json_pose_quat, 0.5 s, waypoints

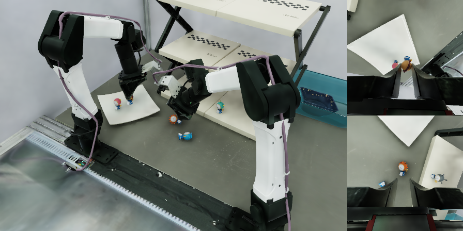R 266 93 69, 13 65 -75, 96 11 26, 37. L 224 296 106, 0 -26 -96, -80 -57 16, 29. Camera -395 -261 700, 65 38 -65, 51 -86 0
{"right": {"position": [0.266, 0.093, 0.069], "rotation": [0.162, -0.588, -0.728, -0.313], "gripper": 0.037}, "left": {"position": [0.224, 0.296, 0.106], "rotation": [0.118, 0.885, -0.446, 0.061], "gripper": 0.029}}

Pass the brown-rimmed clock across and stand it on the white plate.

{"right": {"position": [0.268, 0.094, 0.062], "rotation": [0.206, -0.587, -0.733, -0.274]}, "left": {"position": [0.231, 0.314, 0.073], "rotation": [0.092, 0.874, -0.474, 0.052], "gripper": 0.012}}
